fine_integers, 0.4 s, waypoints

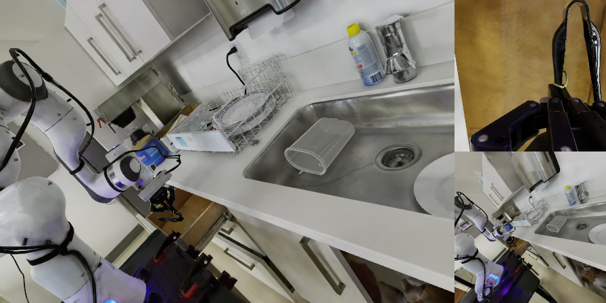R 290 363 -46, 0 0 -100, -100 1 0, 6. Camera 164 -696 443, 38 84 -38, 63 -54 -55
28981,36255,-4632,-22130,22264,-59,623

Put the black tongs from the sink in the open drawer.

29625,37520,-11514,-22077,22284,-52,35
